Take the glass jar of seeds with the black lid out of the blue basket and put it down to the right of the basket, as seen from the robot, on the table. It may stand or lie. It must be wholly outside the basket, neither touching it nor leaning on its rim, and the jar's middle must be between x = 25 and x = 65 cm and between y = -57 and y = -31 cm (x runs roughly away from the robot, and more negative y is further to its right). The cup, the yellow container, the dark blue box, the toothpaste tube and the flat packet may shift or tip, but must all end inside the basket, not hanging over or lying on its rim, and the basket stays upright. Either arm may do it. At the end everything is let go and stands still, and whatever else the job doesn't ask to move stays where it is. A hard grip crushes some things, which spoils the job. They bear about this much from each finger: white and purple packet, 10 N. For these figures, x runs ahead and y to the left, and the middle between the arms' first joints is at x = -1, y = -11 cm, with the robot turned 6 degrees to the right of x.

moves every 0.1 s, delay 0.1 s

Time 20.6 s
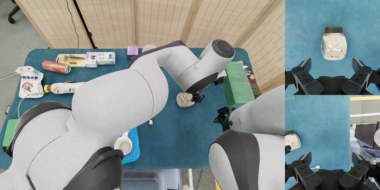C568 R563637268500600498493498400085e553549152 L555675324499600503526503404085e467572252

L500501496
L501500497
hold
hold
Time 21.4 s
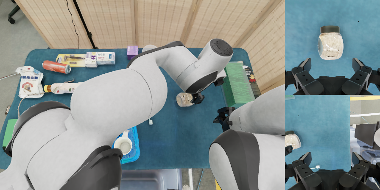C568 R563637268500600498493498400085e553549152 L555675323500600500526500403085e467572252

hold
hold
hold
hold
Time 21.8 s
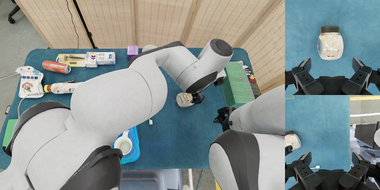C568 R563637268500600498493498400085e553549152 L555675323500600500526500403085e467572252

hold
hold
hold
hold
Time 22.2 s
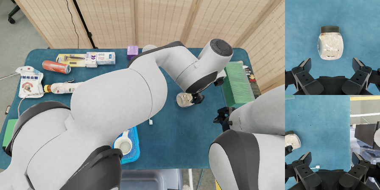C568 R563637268500600498493498400085e553549152 L555675323500600500526500403085e467572252

done
